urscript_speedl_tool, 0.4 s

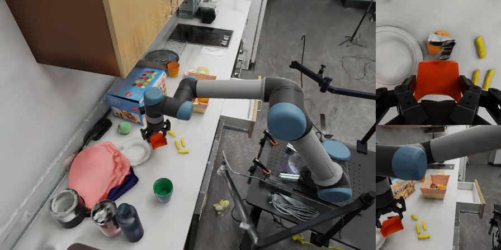R -148 901 755, -5 99 10, 89 0 46, 67. Camera 1188, 0 73 68, 100 0 0

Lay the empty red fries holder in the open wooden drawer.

speedl(in_tool([0.003, -0.001, -0.021, 0.00, 0.00, 0.00]), a=5)
rq_move(174)
